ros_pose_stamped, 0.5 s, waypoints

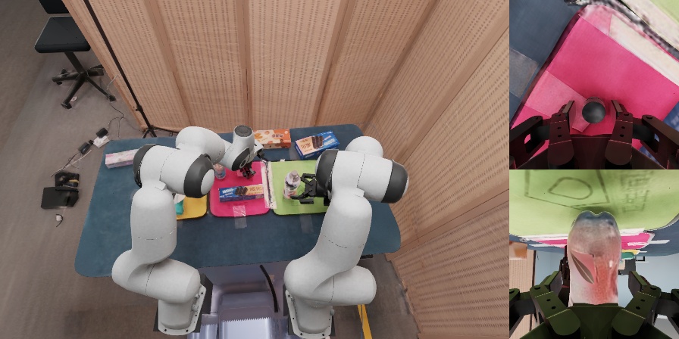R 429 -198 79, 16 94 -31, -99 16 -1, 78. L 537 26 18, 0 1 -100, -76 -65 0, 43. Camera -122 -37 1183, 50 1 -86, 3 -100 0
right_pose: {position: {x: 0.4290, y: -0.1975, z: 0.0792}, orientation: {x: -0.525, y: 0.617, z: 0.377, w: 0.449}}
right_gripper: {position: 0.0781}
left_pose: {position: {x: 0.5365, y: 0.0257, z: 0.0184}, orientation: {x: -0.909, y: 0.417, z: 0.003, w: 0.001}}
left_gripper: {position: 0.0426}

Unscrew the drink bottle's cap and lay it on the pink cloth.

right_pose: {position: {x: 0.4286, y: -0.1994, z: 0.0807}, orientation: {x: -0.525, y: 0.617, z: 0.377, w: 0.449}}
right_gripper: {position: 0.0850}
left_pose: {position: {x: 0.5350, y: 0.0255, z: 0.0233}, orientation: {x: -0.908, y: 0.418, z: 0.002, w: 0.001}}
left_gripper: {position: 0.0512}
